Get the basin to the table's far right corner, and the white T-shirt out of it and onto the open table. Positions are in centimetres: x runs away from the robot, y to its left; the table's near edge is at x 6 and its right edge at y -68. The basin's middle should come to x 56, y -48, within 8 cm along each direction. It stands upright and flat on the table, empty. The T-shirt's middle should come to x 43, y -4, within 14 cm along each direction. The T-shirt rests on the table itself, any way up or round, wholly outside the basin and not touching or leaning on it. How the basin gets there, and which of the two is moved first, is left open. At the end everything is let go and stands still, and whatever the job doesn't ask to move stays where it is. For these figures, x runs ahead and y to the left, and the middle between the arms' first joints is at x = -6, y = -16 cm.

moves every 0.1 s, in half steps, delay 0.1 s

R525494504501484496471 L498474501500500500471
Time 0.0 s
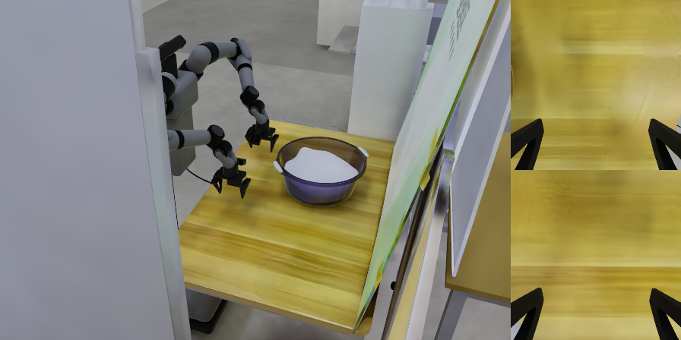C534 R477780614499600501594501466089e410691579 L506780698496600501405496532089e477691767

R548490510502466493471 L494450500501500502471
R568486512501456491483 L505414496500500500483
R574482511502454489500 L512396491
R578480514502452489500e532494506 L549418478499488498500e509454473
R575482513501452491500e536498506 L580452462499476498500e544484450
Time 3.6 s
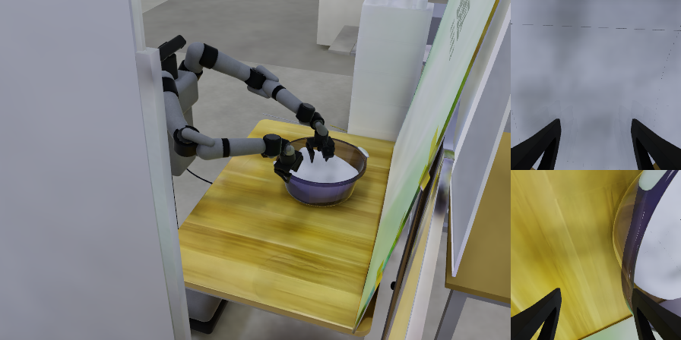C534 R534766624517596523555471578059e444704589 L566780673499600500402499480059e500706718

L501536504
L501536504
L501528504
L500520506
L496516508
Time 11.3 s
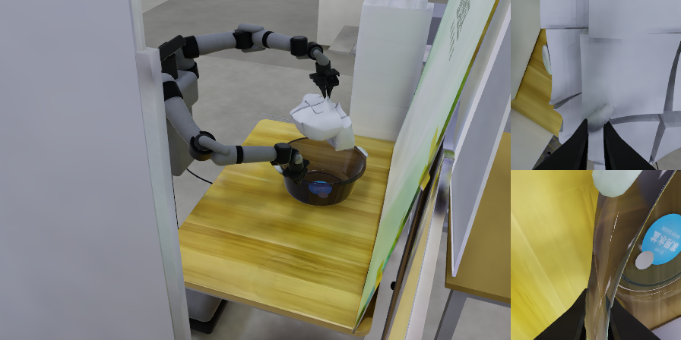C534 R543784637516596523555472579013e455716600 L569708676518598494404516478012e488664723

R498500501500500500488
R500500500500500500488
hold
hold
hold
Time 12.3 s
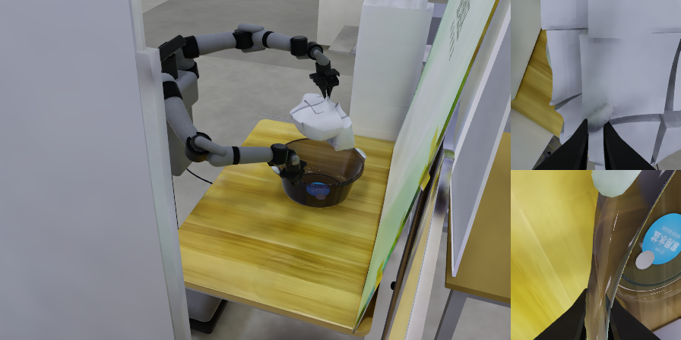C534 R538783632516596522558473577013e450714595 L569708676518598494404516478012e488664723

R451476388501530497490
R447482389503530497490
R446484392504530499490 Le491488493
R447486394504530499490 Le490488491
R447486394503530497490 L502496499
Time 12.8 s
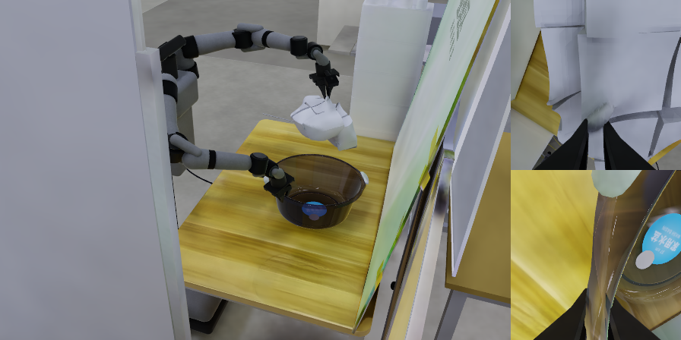C534 R524782605519597516575475561013e432706583 L569708676517598494404516478012e487664722

R446486392503530497490
R446486392505530496490 L500530500501500504490
R449486393503530497490 L500562500502500506490
R448486391503530497490 L498600501504500511490
R451484388502530495490 L494626500504500516490
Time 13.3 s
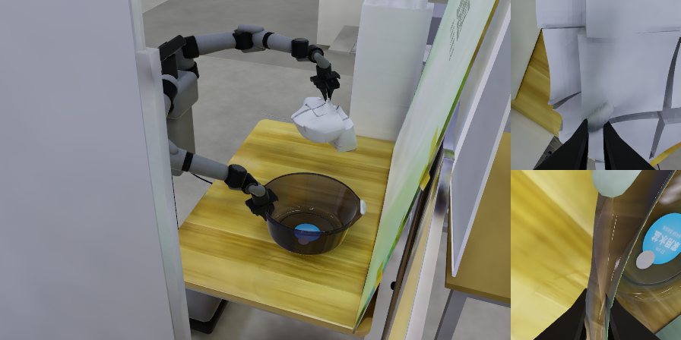C534 R509782579522597511587475542013e418699578 L570713676517598494404516478012e489666722

R453484394502530495490 L494634500504500516490
R456484395502530495490 L492634496504502516490
R469490420502522495490 L490632497504500516490
R479498442502516495490 L493630498505500515490
R487504458502512495490 L487620498504500511490
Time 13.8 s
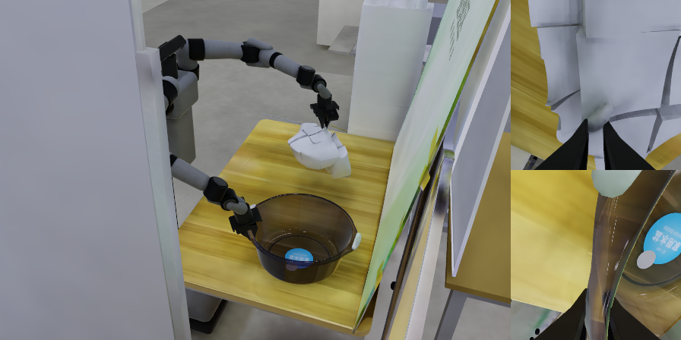C534 R496783554524597505594475523013e411695577 L569744676505600497402504479012e495679721

R487510464502512495490 L479610495503500509490
R494504477503508497490 L463588486503500508490
R496498484 L451574475
R502494493 L445564471
R504494499 L445564477
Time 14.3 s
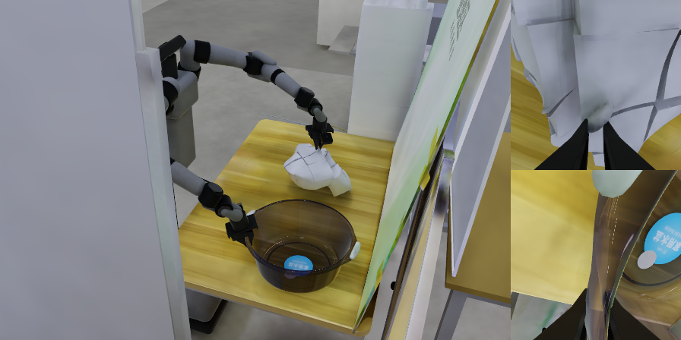C534 R494784549527596504595473518012e410696577 L563765672501600500402501480012e498690719

R504494499 L449568489
R503496501 L452568490
L456564490
L458556490
L470536494
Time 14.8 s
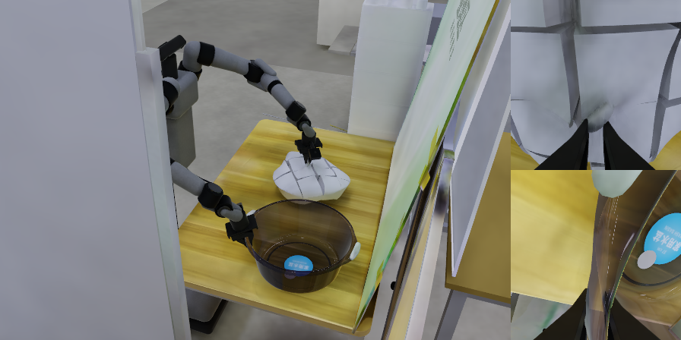C534 R495784549527596505595473517012e410696577 L553779668501600500402502480012e499699721

L482516496
L494504500
L494502500
L494504500
L494504500
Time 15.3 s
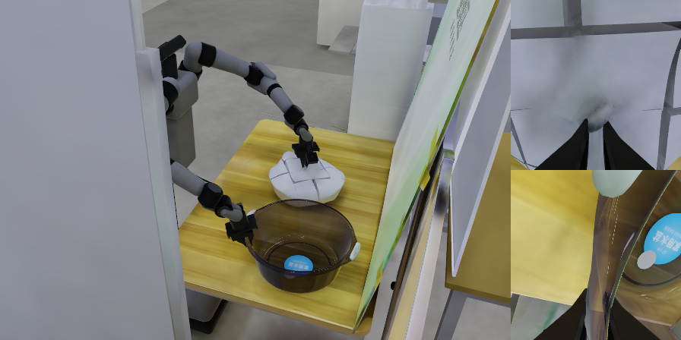C534 R494784549527596505595473517012e410696577 L551782667500600500402500480012e499702721

L494504502
L496502499
hold
hold
R499500498500500500538 L497502499500500500540
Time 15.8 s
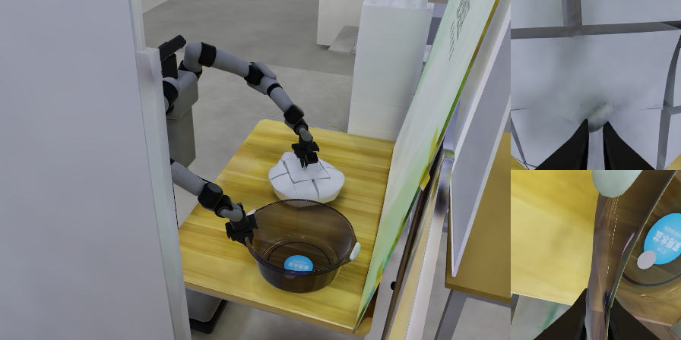C534 R494784549527596505595473517012e410696577 L550782667500600500402500479012e499702721

R499500498500500500538 L498502501500500500540
R499500498498500501532 L501500502500500500532
R499500498498500501511 L501500502500500500512
hold
hold
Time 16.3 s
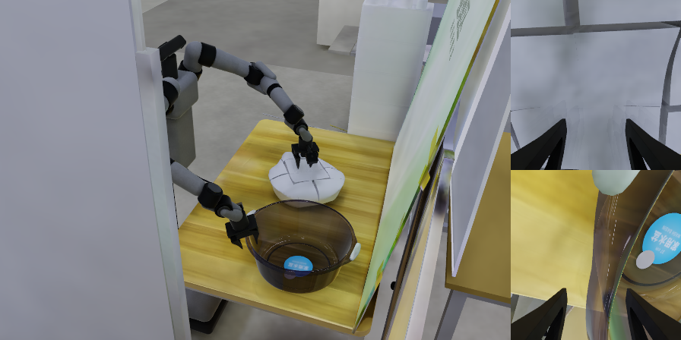C534 R495784549527596506595472517049e410696577 L550782667500600500402500479050e499701721

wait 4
R493476498 L500474500
R486452497 L500448500
R477424496 L497416503
R472414499 L495404510
R450422510 L476408528
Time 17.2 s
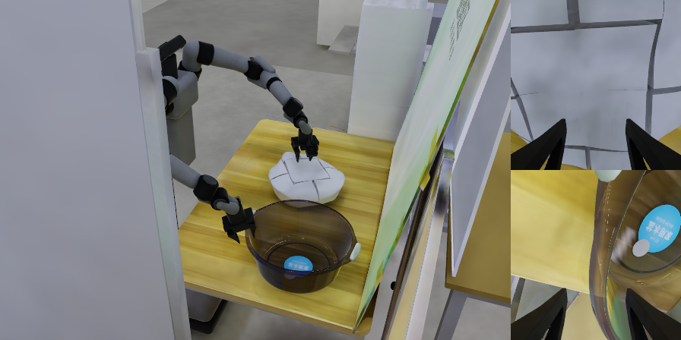C534 R492774547528596504595472516049e405690578 L549772667500600500402500480050e499695724

R433432516 L459418545
R434454518 L458442549
R447466513 L472458546
R477482513 L488478526e486470520
R495492510 L499490509e492478503
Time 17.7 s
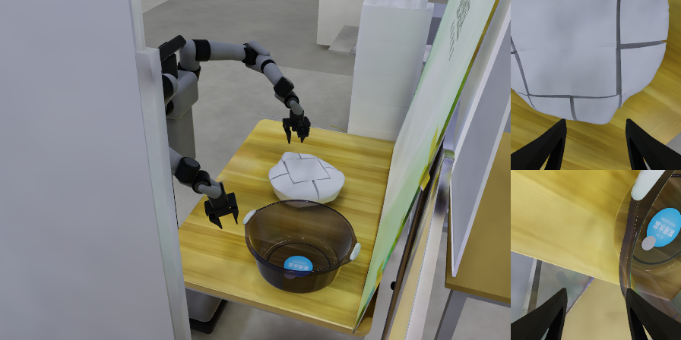C534 R478761549526597503595474516049e394677582 L540757675499600500402499480050e495685734

R503498509 L506494500
R506498511 L506496498
R505500509 L508496497
R502500506 L506496498
L504498499
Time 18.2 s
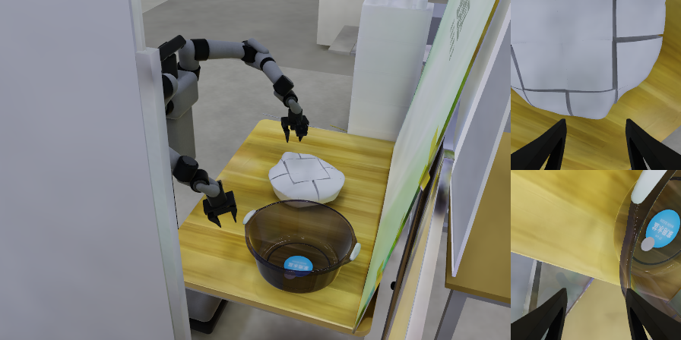C534 R477761550527596504595473516049e393676582 L539756676499600500402499479050e494683735

hold
hold
hold
hold
hold
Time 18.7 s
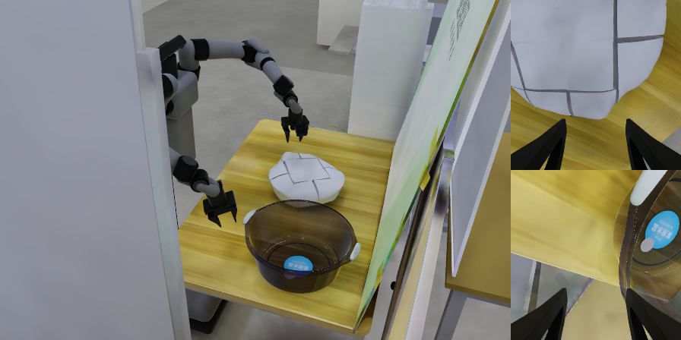C534 R477761550527596504595473516049e393676582 L539756676499600500402499479050e494683735

hold
hold
hold
hold
hold
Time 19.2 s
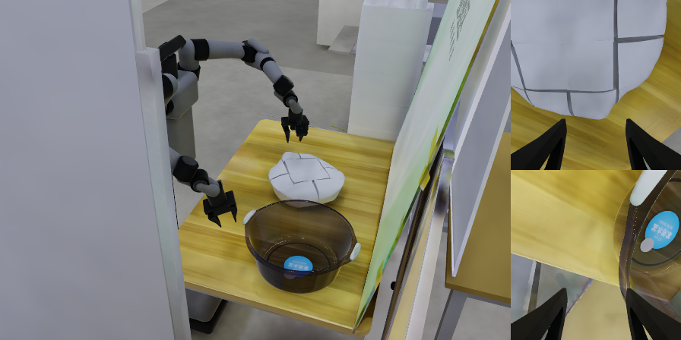C534 R477761551527596504595473516049e393676582 L539756676499600500402499479050e494683735

hold
hold
hold
